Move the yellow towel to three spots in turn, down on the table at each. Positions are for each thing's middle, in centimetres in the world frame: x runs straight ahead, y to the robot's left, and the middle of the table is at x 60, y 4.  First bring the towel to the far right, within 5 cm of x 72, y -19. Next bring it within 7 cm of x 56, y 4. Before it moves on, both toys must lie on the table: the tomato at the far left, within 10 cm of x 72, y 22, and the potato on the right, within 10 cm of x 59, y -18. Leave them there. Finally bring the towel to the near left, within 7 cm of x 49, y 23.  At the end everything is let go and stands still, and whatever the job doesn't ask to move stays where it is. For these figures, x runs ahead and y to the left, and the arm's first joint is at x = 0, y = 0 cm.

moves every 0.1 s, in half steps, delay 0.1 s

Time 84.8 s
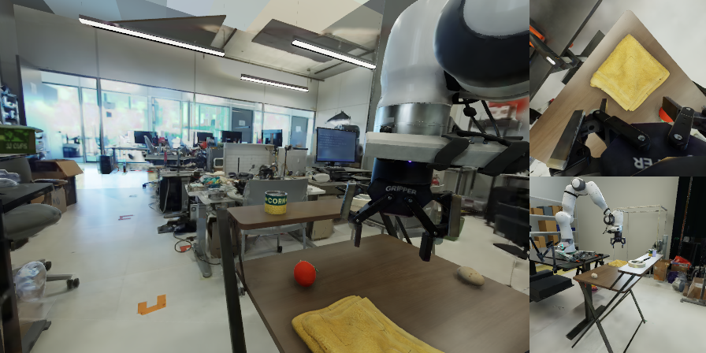C509 R549542328500600499406500534089e612400265

R505502502
hold
hold
hold
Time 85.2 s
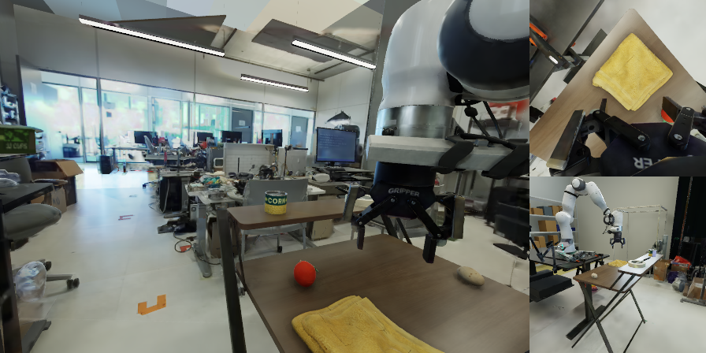C509 R550542328501600499406501534088e611399264

hold
hold
hold
hold
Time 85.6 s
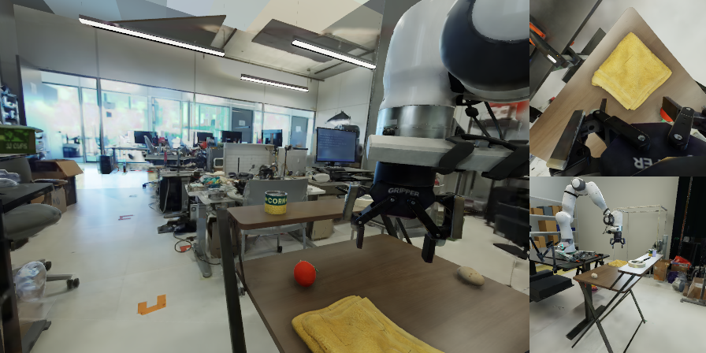C509 R550542328500600500406500534088e611399264

hold
hold
hold
hold
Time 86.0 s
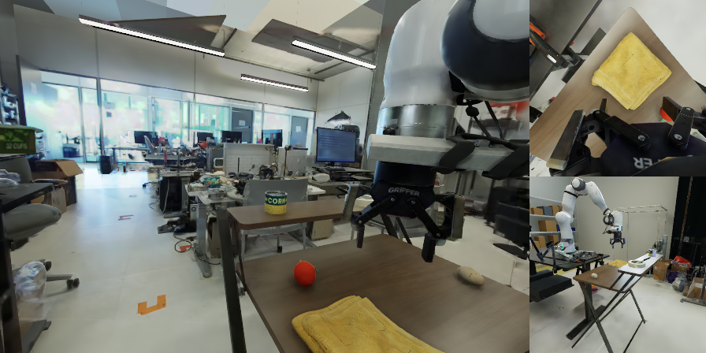C509 R550542328500600500406500534088e612399264

hold
hold
hold
hold
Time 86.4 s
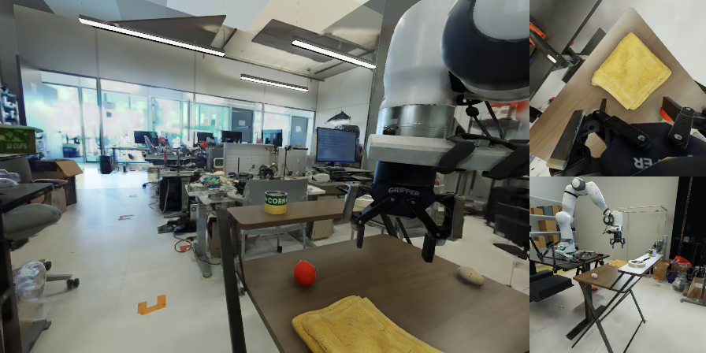C509 R550542328500600500406500534088e612399264

hold
hold
hold
hold
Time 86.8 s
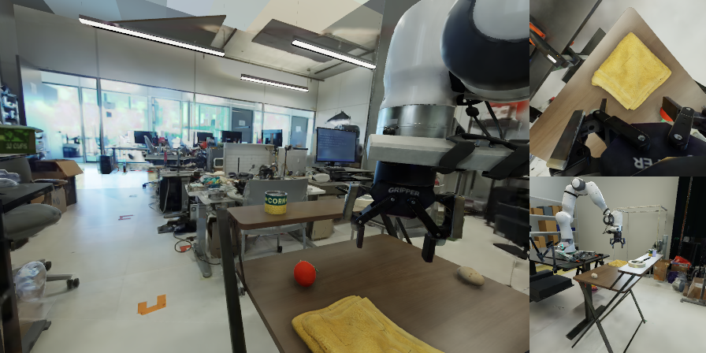C509 R550542328500600500406500534088e612399264

done
